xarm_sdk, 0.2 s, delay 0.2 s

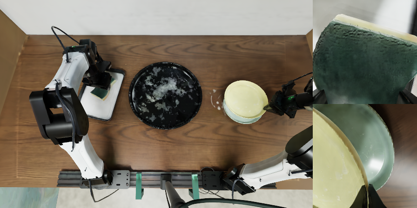R 291 -428 98, 11 24 -97, -51 -82 -26, 3. L 395 290 81, -1 -3 -100, -21 -98 3, 54. Camera 64 37 789, 33 1 -94, 1 -100 -1
right.set_servo_cartesian([291.4, -428.3, 98.1, -164.9, 1.7, -31.2])
right.set_gripper_position(30)
left.set_servo_cartesian([395.3, 289.9, 80.8, 178.1, 0.0, -12.3])
left.set_gripper_position(495)

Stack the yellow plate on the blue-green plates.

right.set_servo_cartesian([291.3, -448.2, 58.1, -161.8, 0.1, -28.8])
right.set_gripper_position(0)
left.set_servo_cartesian([387.7, 304.6, 33.4, 179.7, 0.5, -13.4])
left.set_gripper_position(120)
